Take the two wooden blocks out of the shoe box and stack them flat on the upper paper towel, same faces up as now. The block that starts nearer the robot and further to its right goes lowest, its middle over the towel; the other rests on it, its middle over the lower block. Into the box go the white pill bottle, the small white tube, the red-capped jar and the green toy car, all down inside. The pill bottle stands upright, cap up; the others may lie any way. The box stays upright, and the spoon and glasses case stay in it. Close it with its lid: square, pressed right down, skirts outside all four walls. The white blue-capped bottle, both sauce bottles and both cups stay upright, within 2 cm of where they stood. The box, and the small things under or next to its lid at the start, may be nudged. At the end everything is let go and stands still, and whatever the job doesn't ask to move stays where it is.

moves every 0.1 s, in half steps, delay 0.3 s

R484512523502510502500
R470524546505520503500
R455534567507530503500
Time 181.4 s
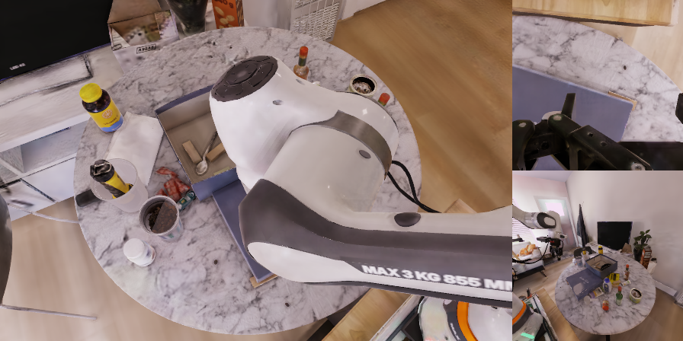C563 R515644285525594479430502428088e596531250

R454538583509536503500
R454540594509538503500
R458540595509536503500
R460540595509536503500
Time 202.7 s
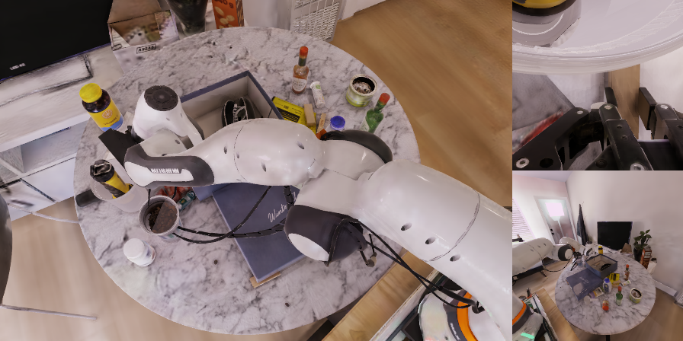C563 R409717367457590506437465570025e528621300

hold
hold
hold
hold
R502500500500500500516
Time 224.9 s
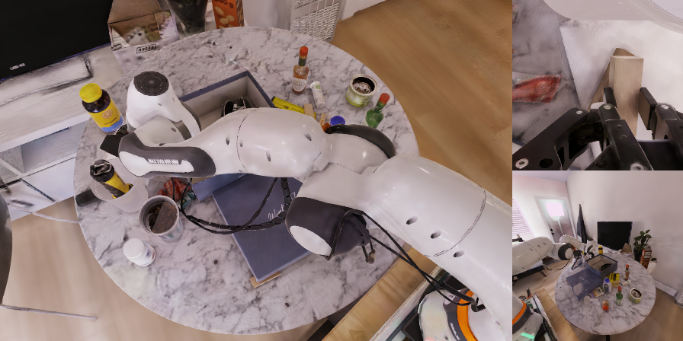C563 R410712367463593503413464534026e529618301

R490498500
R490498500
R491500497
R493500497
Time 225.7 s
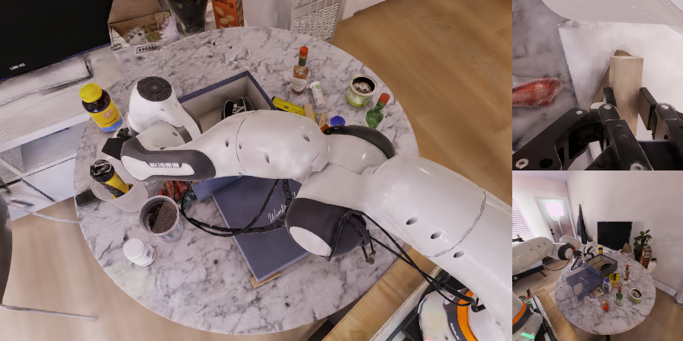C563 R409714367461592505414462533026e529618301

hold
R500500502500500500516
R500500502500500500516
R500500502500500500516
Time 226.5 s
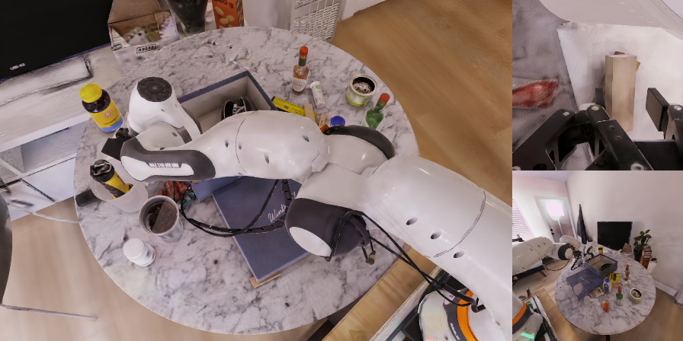C563 R409713367461592505414461532042e529618301

R500500502
R500500500
R500500502
hold
R500500502
R500500500
R500500500
hold
R509486494
R518470489
R522452486
R523440484
R525418483497500496500
R527404481497502494500
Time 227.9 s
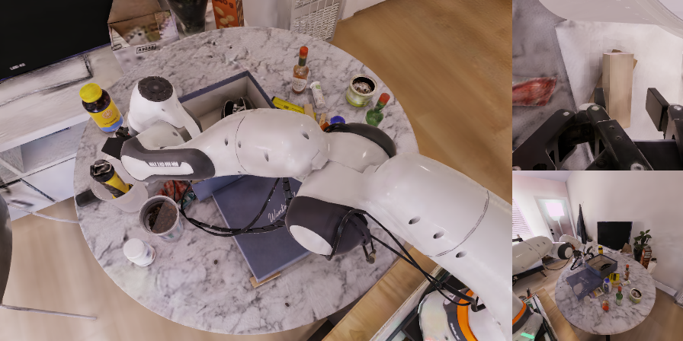C563 R409712367460591505414460532042e529615301

R533390478494504489500
R540380475491508483500
R553390466485516472500
R560402463481522465500
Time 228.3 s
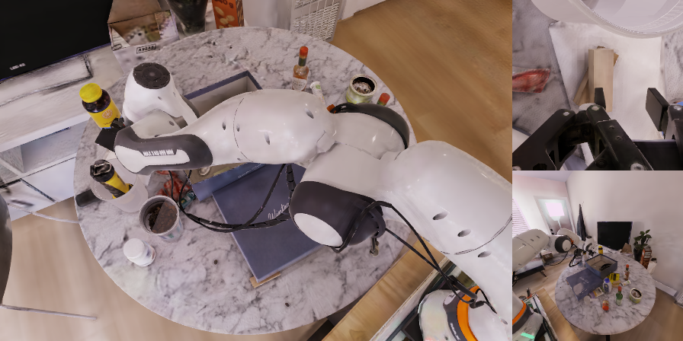C563 R410700367459591506414460532042e529603301

R570424449483526460500
R575442442486528458500
R568462447491524463500
R569470443491524463500
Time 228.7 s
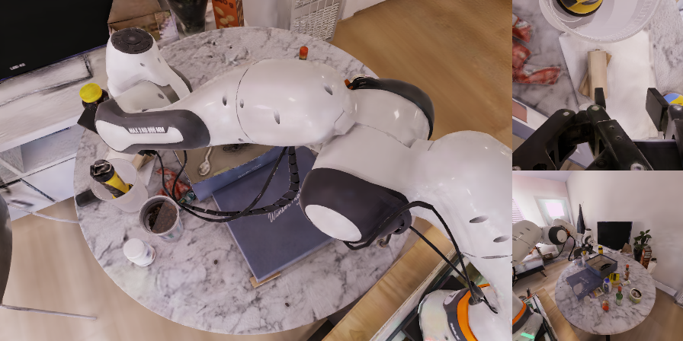C563 R413685364466594501413468537042e531591299

R573470440493526463500
R568474447494524465500
R569496445496524466500
R569520443498522468500
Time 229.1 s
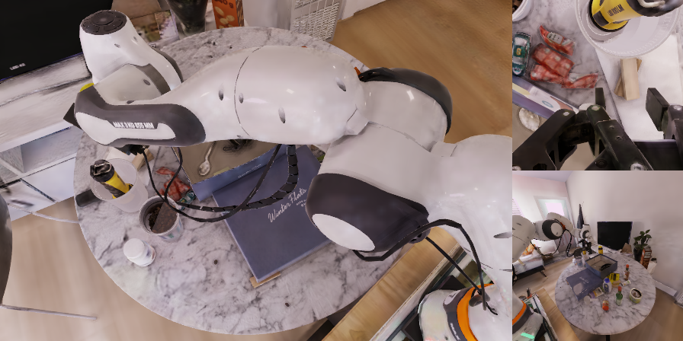C563 R421677356482598495413486547042e531583295

R566534448499520470500
R557556457501518473500
R549570469502516477500
R543576478505514481500
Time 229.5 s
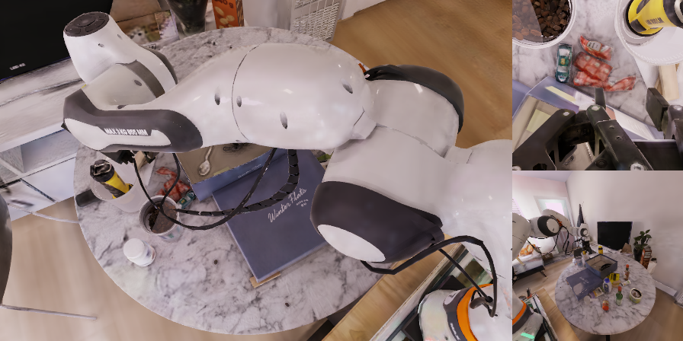C563 R429676346497599491418503557042e531579292

R532566488505510485500
R521562494506508489500
R512554500509506494500
R507550503509506496500
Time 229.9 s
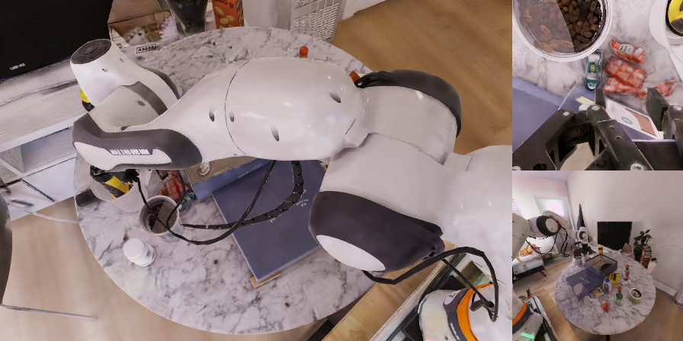C563 R436685340506599488421512561042e530579290

R505544505510504498500
R503538506510504498500
R501532506510504498500
R501528506508504499500
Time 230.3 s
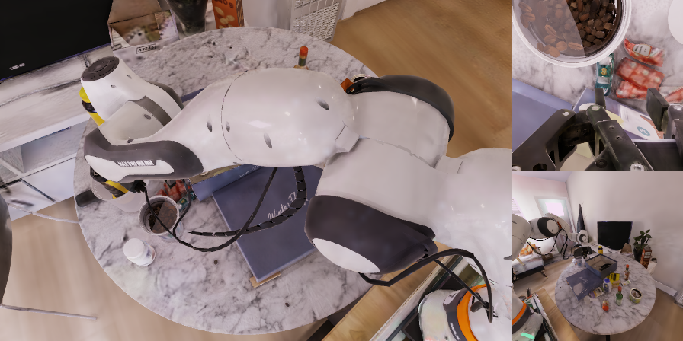C563 R439692338508599487423515562042e529581290

R499528504508504499500
R499528504508504499500
R499528504508504499500
R497522505508504499500
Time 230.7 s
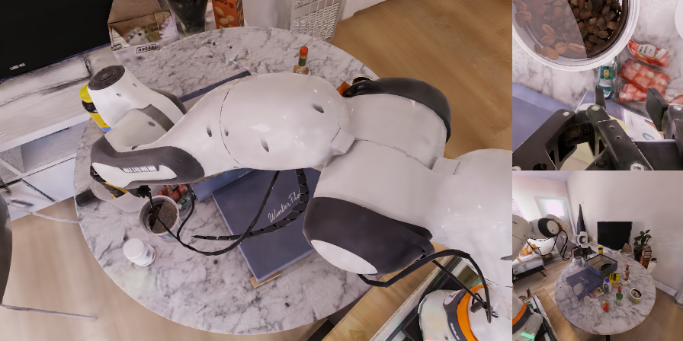C563 R440696337508599487423514562042e529581290

R495516507508504499500
R495512507508504499500
R493510507508504499500
R493508507508504499500
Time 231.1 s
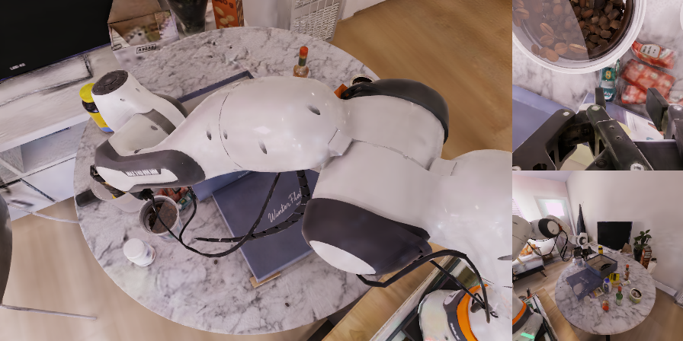C563 R440699337508599487423514562042e529582290

R493510507508504499500
R495508507508502499500
R497508507506502499500
R499504504
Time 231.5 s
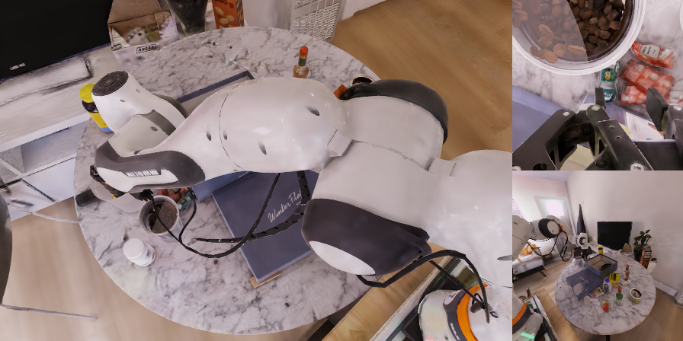C563 R440699337508599488423514562042e529582290

R499500504
R501498504
hold
hold
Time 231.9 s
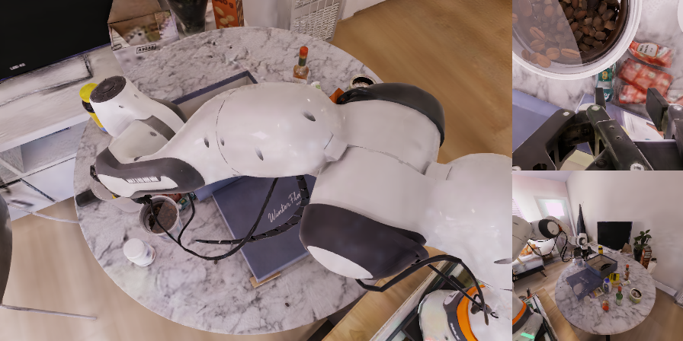C563 R440700338509599491424513564042e528583289

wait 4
R510520490
R523540482500502500500
R523562480
R521574480
R515572481
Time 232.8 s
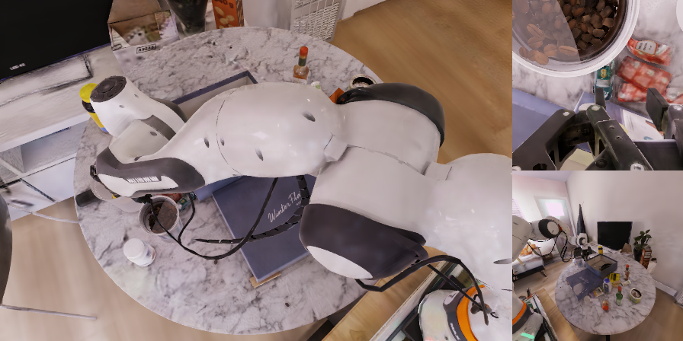C563 R440701338509599491424512564042e528583289

R509564484
R506544487
R504534487
R502530487
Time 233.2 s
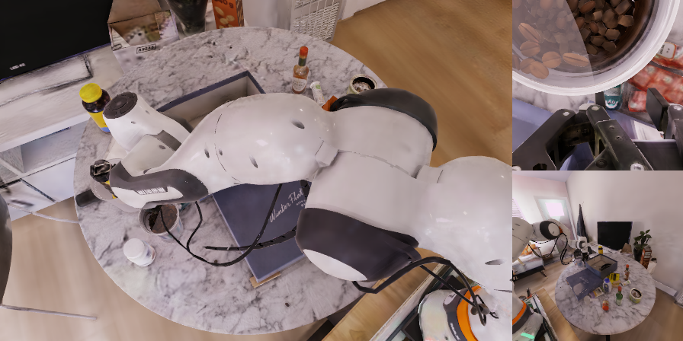C563 R443710337509599492424512564042e527585289

R502522487
R502522487
R502522487
R502520487
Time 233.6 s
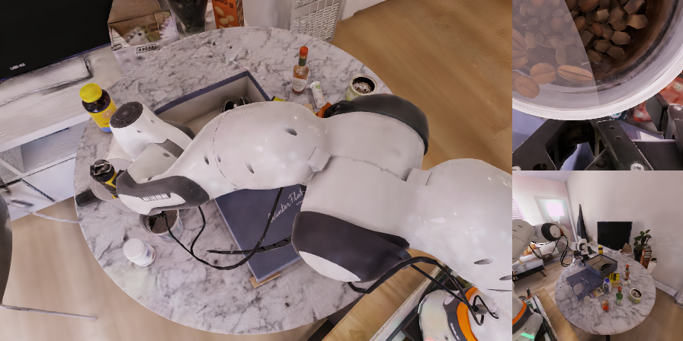C563 R443715336509599492424512564042e526588289

R502520487
R502520487
R502522487
R504522487
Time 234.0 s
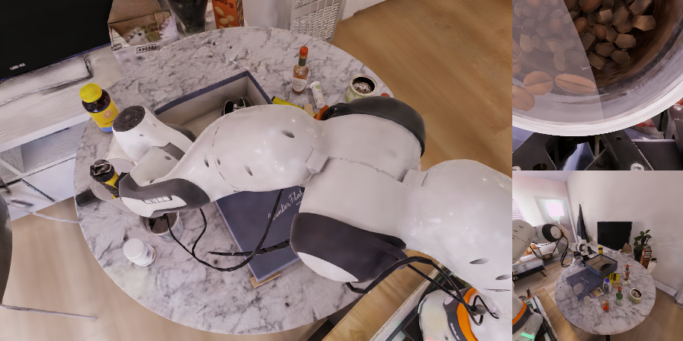C563 R444717336509599492424512564042e526589289

R502518487
R502514487
R500508488
R500506488
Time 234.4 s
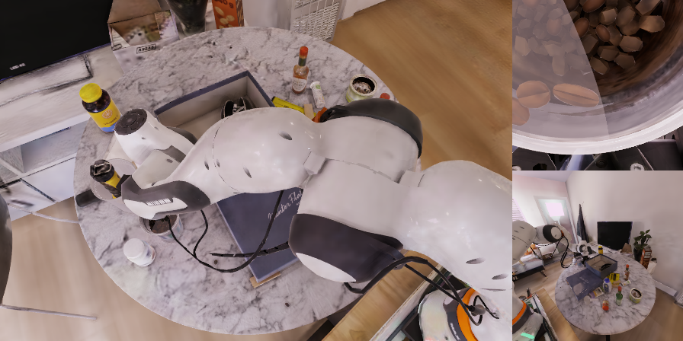C563 R444719336509599492424512564042e525590289

R500506488
R500506490
R500504490
R501504494
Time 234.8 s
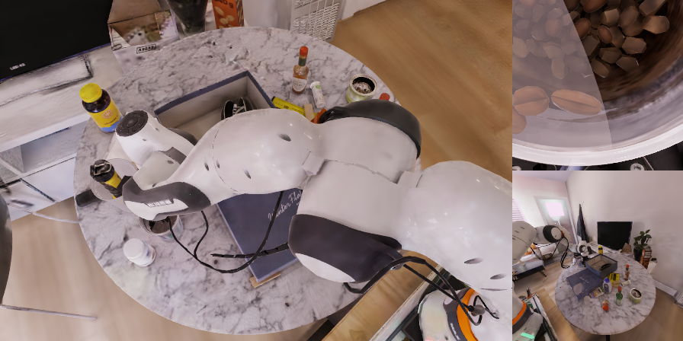C563 R444720335509599492424512564042e525591289

R501502496
R504502497
hold
hold
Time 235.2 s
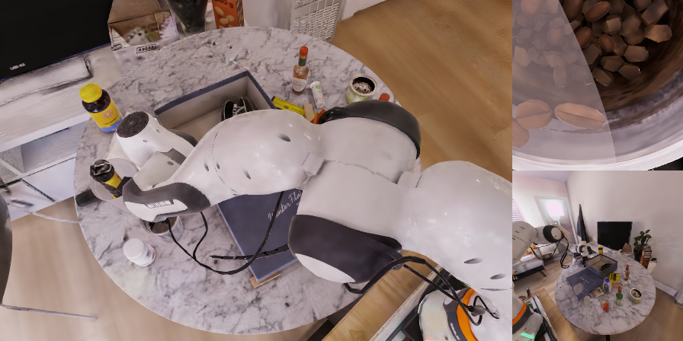C563 R444721334509599492424512564042e525591289

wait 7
R504500497498500498460
R504500497498500498460
R502500498498500498462
R504500497500500498472
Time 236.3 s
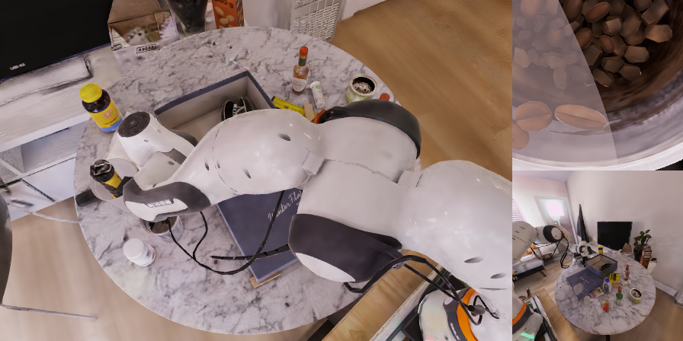C563 R444721334508599491425512565041e525591289

R504500497500500498474
R504500497500500498474
R502500498500500498474
hold
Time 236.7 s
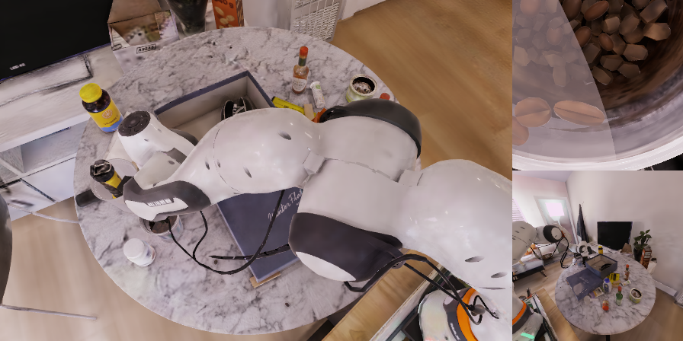C563 R444721334508599491425512565026e525590290

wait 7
R496486501
R488472502
R481456505
R472442511
R464432517
R461428519
